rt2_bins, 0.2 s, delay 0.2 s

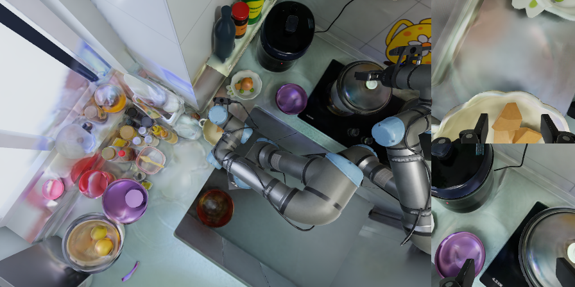R 378 -272 428, 48 0 -88, 0 -100 0, 88. L 317 295 106, 17 -12 -98, -22 -97 9, 60. Camera 79 353 1202, 10 -1 -100, -9 -100 0

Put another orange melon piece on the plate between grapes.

0 128 128 128 128 128 128 0 125 130 128 125 130 132 82
